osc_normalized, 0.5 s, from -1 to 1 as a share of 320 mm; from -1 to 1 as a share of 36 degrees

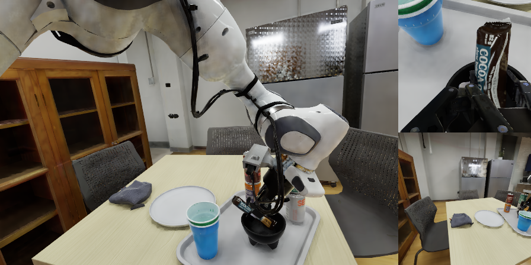R 497 -305 86, 9 55 -83, 99 -15 0, 38. Camera -18 -347 464, 92 31 -23, 29 -95 -12

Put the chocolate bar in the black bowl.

[0.000, 0.000, -0.039, 0.001, 0.000, -0.005, 0.15]
